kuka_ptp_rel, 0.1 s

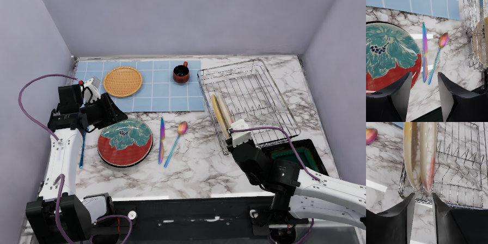R joints 65 47 33 -21 49 7, 209 -153 178, 90 17 -39, 31 -90 31, 24. L joints 8 66 57 -38 33 -17, 295 253 203, 65 -43 -63, -1 -83 56, 40. Camera -166 43 953, 50 -1 -86, -1 -100 1

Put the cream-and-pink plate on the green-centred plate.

R: PTP_REL {A1 -0.25, A2 -0.07, A3 0.01, A4 0.11, A5 -0.32, A6 0.03}
R: GRIP(23.7)
L: GRIP(40.5)
